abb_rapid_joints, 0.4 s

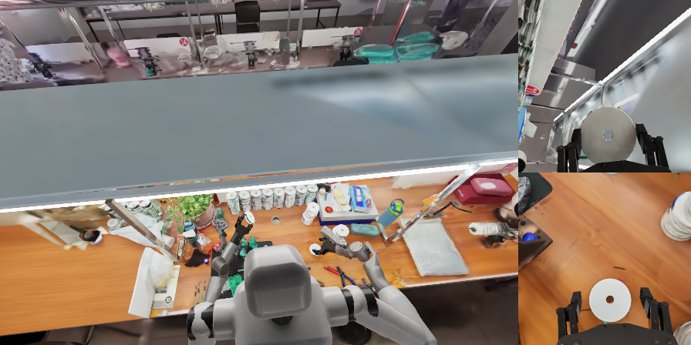R joints -32 49 10 -109 17 25 43, 334 -281 82, 46 51 -73, 74 -67 0, 71. L joints 16 13 7 -103 -131 33 -5, 441 86 263, 78 -57 28, 9 53 84, 67. Camera -80 50 1267, 63 -4 -77, -9 -100 -3
T_ROB_R: MoveAbsJ [-32.4,49.2,9.9,-108.8,16.8,24.6,42.7], vmax, fine, tool0;
T_ROB_R: g_MoveTo 71.5;
T_ROB_L: MoveAbsJ [15.6,13.0,6.8,-102.6,-131.3,33.4,-4.8], vmax, fine, tool0;
T_ROB_L: g_MoveTo 66.9;

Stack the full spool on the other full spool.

T_ROB_R: g_MoveTo 72.4;
T_ROB_L: MoveAbsJ [12.8,11.8,8.0,-101.4,-132.9,33.3,-3.6], vmax, fine, tool0;
T_ROB_L: g_MoveTo 54.2;
